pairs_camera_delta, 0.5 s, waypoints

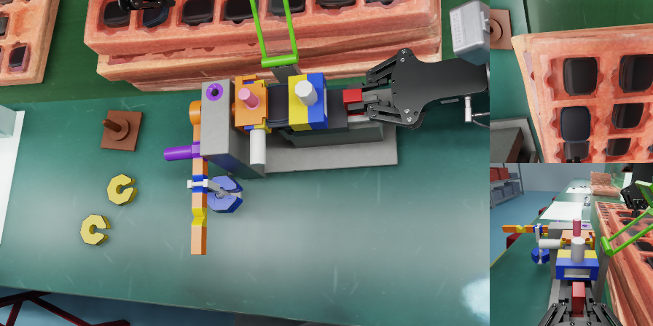R 136 -78 583, -87 11 49, 1 -97 23, 16. L -108 -226 672, 57 21 79, 9 -98 20, 2. Camera 696, -34 -22 -92

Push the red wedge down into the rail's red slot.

R: position x=+1 y=+1 z=+3 rotation rx=+0.1 ry=+0.6 rz=+0.4 grip=+15 | L: position x=+1 y=+2 z=+11 rotation rx=+0.0 ry=+0.1 rz=+0.0 grip=-1
